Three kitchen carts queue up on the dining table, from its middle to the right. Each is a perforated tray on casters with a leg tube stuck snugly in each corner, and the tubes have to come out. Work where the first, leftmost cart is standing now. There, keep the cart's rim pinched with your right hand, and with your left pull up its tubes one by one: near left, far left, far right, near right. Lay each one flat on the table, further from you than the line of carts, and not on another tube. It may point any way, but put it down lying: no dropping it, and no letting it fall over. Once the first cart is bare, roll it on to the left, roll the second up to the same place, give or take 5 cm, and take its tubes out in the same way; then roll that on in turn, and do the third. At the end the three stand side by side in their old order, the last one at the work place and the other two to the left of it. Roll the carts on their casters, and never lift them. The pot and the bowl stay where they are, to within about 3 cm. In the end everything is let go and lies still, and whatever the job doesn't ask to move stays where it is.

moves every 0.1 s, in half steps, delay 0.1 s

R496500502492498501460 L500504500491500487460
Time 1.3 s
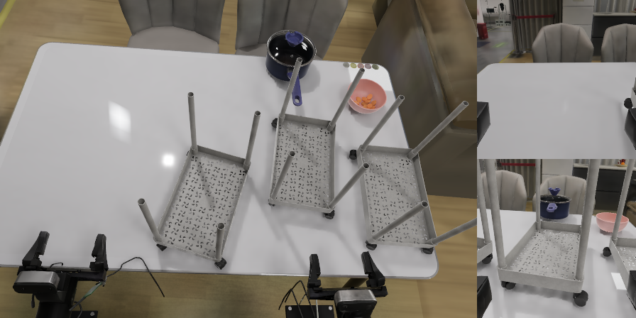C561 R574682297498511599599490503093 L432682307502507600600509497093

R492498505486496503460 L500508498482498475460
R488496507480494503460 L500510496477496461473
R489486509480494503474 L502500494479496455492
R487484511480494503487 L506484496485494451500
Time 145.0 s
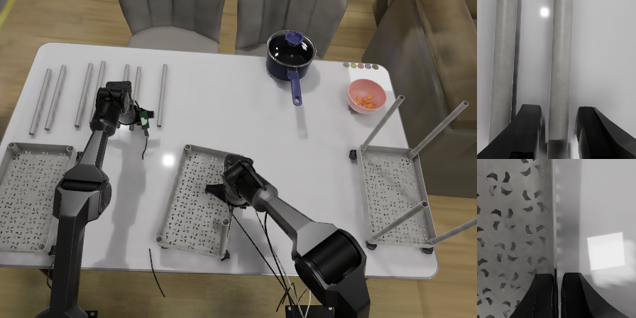C561 R521716336504599512598498482002 L440729406498594535600503498022

R507510491 L502494498502500500500
R507510491 L502486496504500500500
R509510491 L501472488510500499500
R509510491 L501456484514500499500
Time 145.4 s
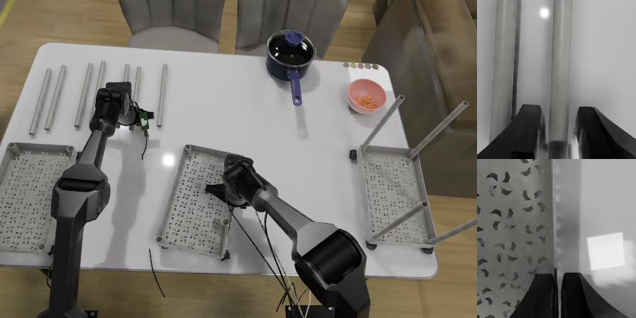C561 R521716336504599512598498482002 L440729405498594535600503498022

R507510491 L519440479513490487500
R507510491 L536430474509480477500
R507510491 L554434464502474468511
R509510491 L568442460498474464511
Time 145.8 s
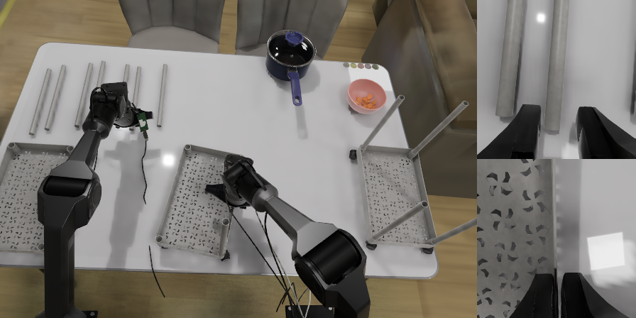C561 R521716336504599512598498482002 L443721400501592539600497504024

R509510491 L562456466496480470506
R507510491 L562460466494480470512
R507510491 L564460460492480468511
R507510491 L561466458490480471506
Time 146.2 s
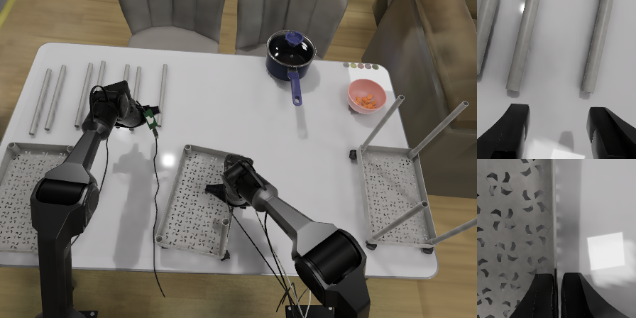C561 R521716336504599512598498482002 L452714395511592538597482517040

R509510491 L563466452488482471509
R509510491 L567466446486482469508
R509510491 L561470448484482471500
R507510491 L563468446484482469500
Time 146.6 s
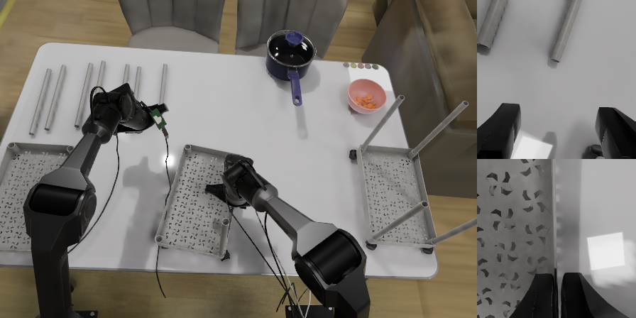C561 R521716336504599512598498482002 L462707388520591536591469528050

R507510491 L564468440482482469500
R507510491 L559472444482484471500
R509510491 L558472440480484471500
R509510491 L558472436478482469500
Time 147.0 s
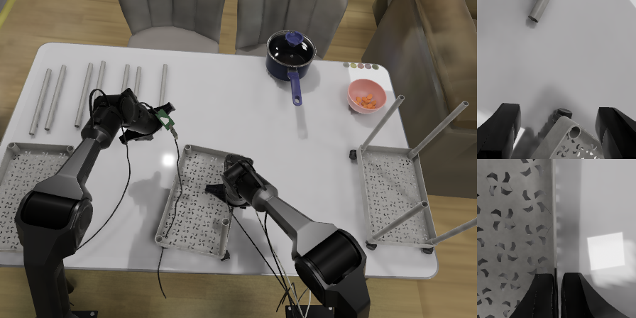C561 R521716336504599512598498482002 L470700380530590533582458539050

R507510491 L554478440478484473500
R507510491 L556478436478484471500
R507510491 L558476430476482469500
R509510491 L552480437476484471500
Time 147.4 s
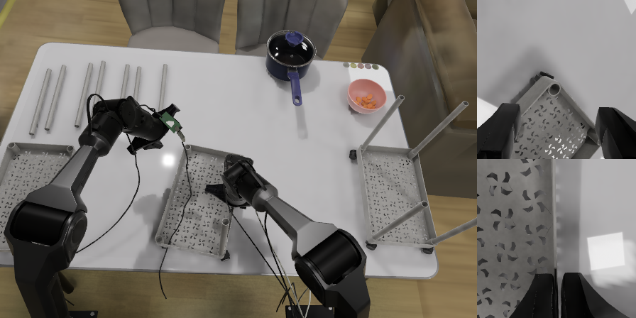C561 R521716336504599512598498482002 L478694371538587530571451550050

R509510491 L552478435474484472500
R509510491 L552480431472484472500
R507510491 L548486435472486474500
R507510491 L550484431470486472500
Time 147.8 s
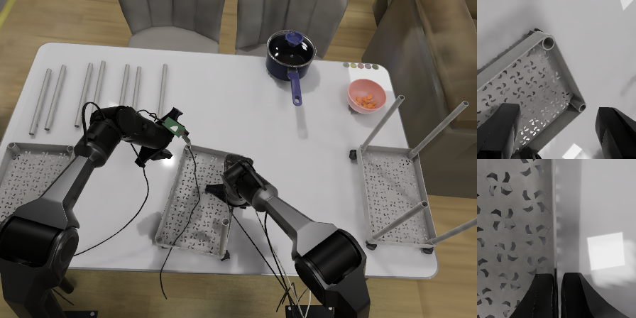C561 R521716336504599512598498482002 L484687361546584527559447561050

R507510491 L549482425466486470500
R507510491 L546488431468488474500
R509510491 L547486427466488472500
R509510491 L547486423464486470500
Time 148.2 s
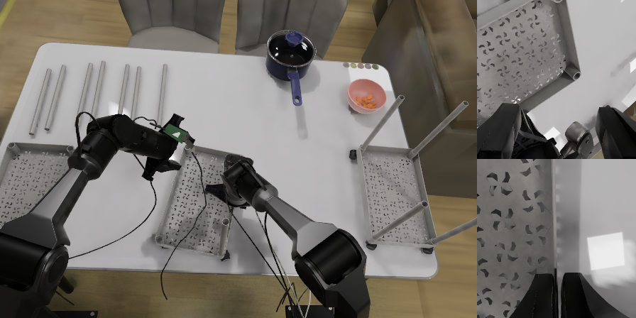C561 R521716336504599512598498482002 L490681352554580524547447571050

R507510491 L544490431466488474500
R507510491 L543490427462488474500
R507510491 L543490421460488473500
R509510491 L540494429462490474500
